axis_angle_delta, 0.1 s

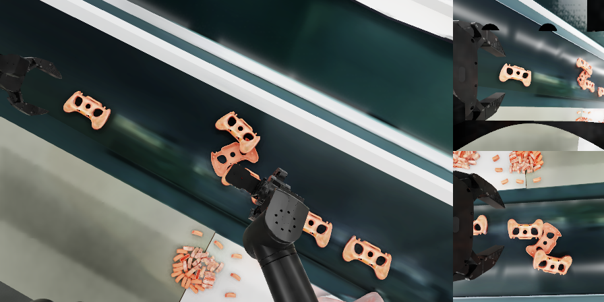R 518 -169 84, -1 2 -100, 100 7 -1, 102. L 397 507 99, 14 -38 -91, -95 -32 -1, 102. Camera 445 -85 1050, 12 8 -99, 58 -81 0

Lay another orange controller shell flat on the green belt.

right position: 0.0 0.0 -1.1; rotation: -0.95 0.32 -0.07 0.6; gripper: 10.1
left rotation: -0.06 -0.89 -0.46 0.1; gripper: 10.1
